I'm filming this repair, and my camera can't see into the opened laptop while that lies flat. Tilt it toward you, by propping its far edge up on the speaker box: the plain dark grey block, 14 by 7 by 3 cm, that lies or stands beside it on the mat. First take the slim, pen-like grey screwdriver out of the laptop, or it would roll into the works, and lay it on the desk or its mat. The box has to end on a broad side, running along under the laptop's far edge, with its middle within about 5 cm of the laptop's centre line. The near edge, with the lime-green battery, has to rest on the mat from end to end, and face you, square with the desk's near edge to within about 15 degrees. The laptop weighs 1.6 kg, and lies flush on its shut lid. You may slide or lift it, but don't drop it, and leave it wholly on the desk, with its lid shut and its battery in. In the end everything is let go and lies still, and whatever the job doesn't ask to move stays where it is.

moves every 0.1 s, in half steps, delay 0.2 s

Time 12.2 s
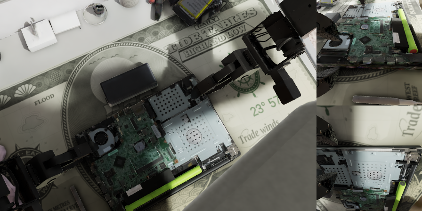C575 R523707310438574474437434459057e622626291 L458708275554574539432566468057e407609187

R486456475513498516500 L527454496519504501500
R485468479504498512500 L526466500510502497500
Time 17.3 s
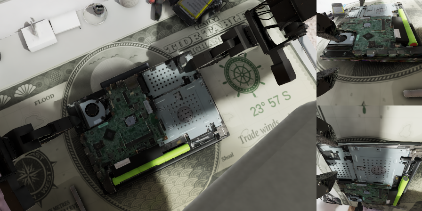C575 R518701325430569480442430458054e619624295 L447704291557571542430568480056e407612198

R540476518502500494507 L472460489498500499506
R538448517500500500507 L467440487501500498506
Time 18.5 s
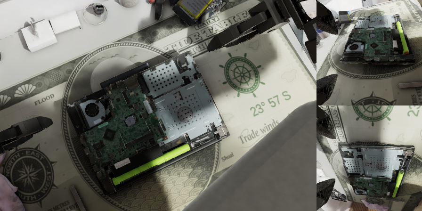C575 R530684330432571481440432458083e626614296 L437685286557571541429568480082e404601191

hold
hold
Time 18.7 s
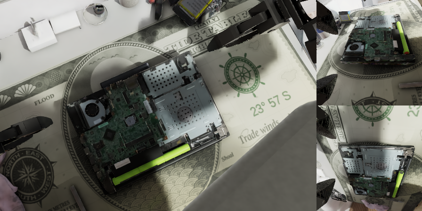C575 R530684330432571481440432458083e626614296 L437685286557571541429568480082e404601191

hold
hold
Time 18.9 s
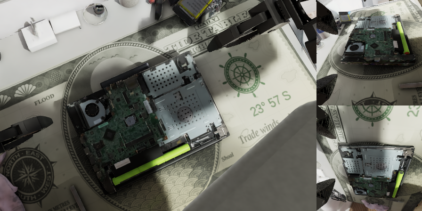C575 R530684330432571481440432458083e626614296 L437685286557571541429568480082e404601191

hold
hold
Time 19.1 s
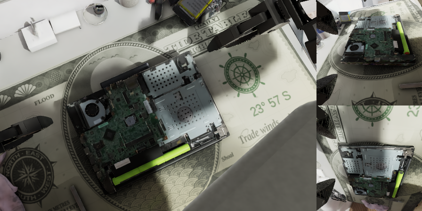C575 R530684330432571481440432458083e626614296 L437685287557571541430568480082e404601191

hold
hold
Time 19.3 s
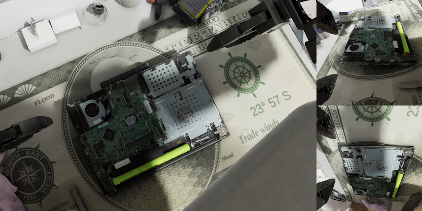C575 R530684330432571481440432458083e626614296 L437685287557571542430568480082e404601191

hold
hold
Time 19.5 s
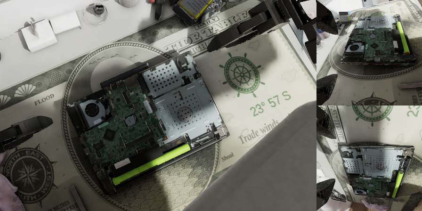C575 R530684330432571481440432458083e626614296 L437685287557571542430568480082e404601191

done
